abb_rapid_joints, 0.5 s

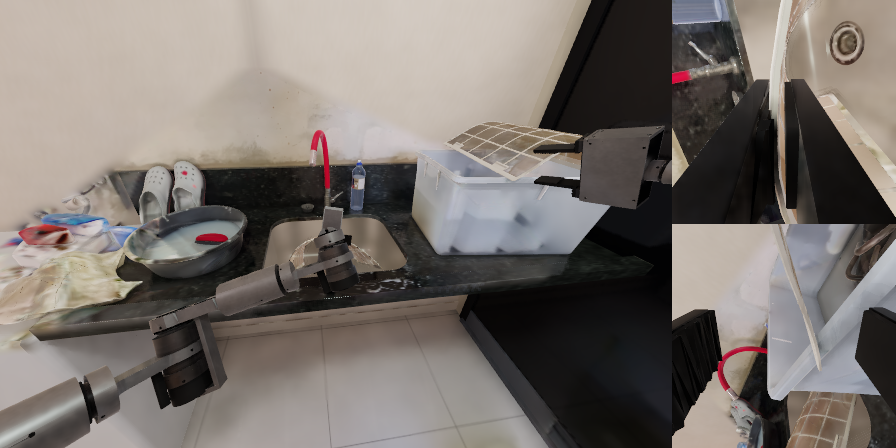R joints 98 -15 -38 -88 91 49 62, 749 -514 330, 92 35 -20, -5 -40 -92, 71. L joints -6 104 -41 -54 1 89 27, 772 3 105, 84 0 -55, -54 13 -83, 4. Base. Camera 208 -1 477, 87 -2 -50, -2 -100 1
T_ROB_R: MoveAbsJ [97.7,-14.9,-38.1,-88.1,90.8,48.9,62.0], vmax, fine, tool0;
T_ROB_R: g_MoveTo 71.3;
T_ROB_L: MoveAbsJ [-6.1,103.6,-41.2,-54.2,1.4,89.4,26.7], vmax, fine, tool0;
T_ROB_L: g_MoveTo 3.9;
Set_base [0.0,0.0,0.0];

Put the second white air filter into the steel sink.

T_ROB_R: g_MoveTo 72.0;
T_ROB_L: g_MoveTo 71.9;
